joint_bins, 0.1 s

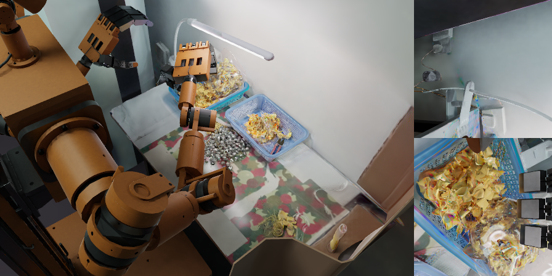R joints 144 -105 -148 -45 43 -5 -18, 510 190 124, 3 -2 -100, -100 3 -3, 62, tips -130 -49 135, -163 -118 132, -141 -148 130, -118 -174 116. L joints -58 -107 -122 102 -158 -72 -25, 406 434 164, 57 2 -82, 54 75 39, 121, tips -132 38 143, -217 178 106, -192 209 104, -161 233 94. Camera -44 -709 1049, 37 53 -76, 82 -58 0

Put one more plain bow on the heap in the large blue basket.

125 129 133 122 127 133 124 136 128 128 128 127 127 128 127 127 128 127 127 128 128 128 128 128 128 128 128 255 128 128 128 128 128 128 128 128 128 128 128 128
